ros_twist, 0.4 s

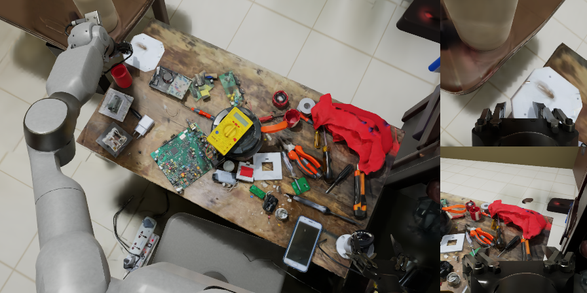R 295 -330 247, 78 20 -60, 25 -97 1, 88. L 647 532 24, 37 2 -93, 48 -86 17, 45. Camera 151 23 1260, 23 8 -97, 32 -95 0

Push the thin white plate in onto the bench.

right_twist: {linear: {x: 0.000, y: 0.000, z: 0.000}, angular: {x: 0.00, y: 0.00, z: 0.00}}
right_gripper: {position: 0.088}
left_twist: {linear: {x: 0.017, y: -0.025, z: -0.015}, angular: {x: 0.00, y: 0.00, z: 0.00}}
left_gripper: {position: 0.046}
